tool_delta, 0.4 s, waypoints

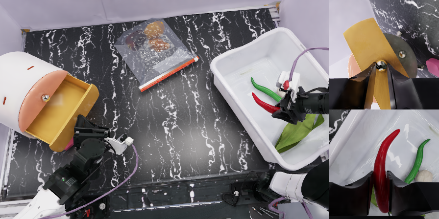R 348 689 254, -62 73 29, 43 1 90, 24. L -267 690 218, -13 42 90, -23 87 -44, 23. Camera 825, -1 94 35, 100 1 0

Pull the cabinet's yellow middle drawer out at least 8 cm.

R611463529525502472476 L523494482499497498527
